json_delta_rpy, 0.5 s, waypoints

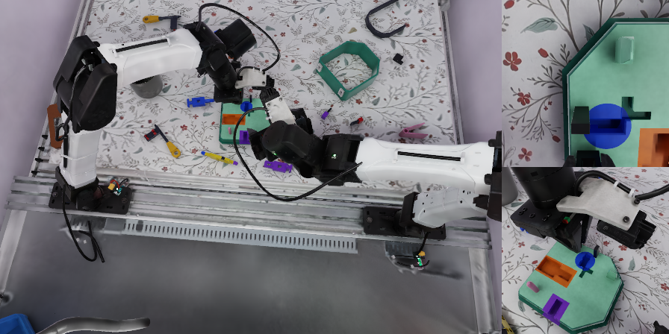R 180 -40 158, 69 44 -58, 54 -84 1, 93. L 294 45 60, 2 -28 -96, -100 -4 -1, 16. Camera -154 -21 854, 31 2 -95, 8 -100 1

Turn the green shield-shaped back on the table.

{"right": {"position": {"x": 0.0, "y": -0.1, "z": 0.0}, "rotation": {"roll": 0.0, "pitch": 0.1, "yaw": 0.0}}, "left": {"position": {"x": -2.3, "y": 3.3, "z": -15.4}, "rotation": {"roll": 1.5, "pitch": 1.0, "yaw": 0.0}, "grip": 0.00}}
